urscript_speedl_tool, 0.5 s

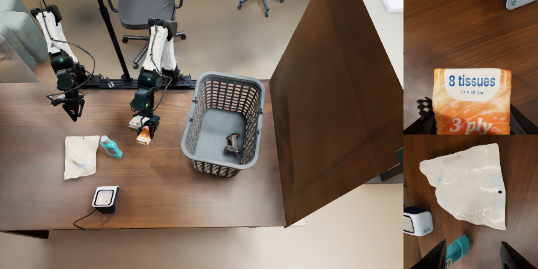R -575 1053 628, 1 75 -66, -2 66 75, 45. L -233 1025 517, -13 77 -62, -95 9 30, 54. Camera 1192, 1 89 45, 100 -1 0

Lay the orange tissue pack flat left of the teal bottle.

speedl(in_tool([0.000, 0.000, 0.000, 0.00, 0.00, 0.00]), a=5) # right
rq_move(144) # right
speedl(in_tool([-0.039, 0.043, 0.106, 0.02, -0.19, -0.02]), a=5) # left
rq_move(136) # left
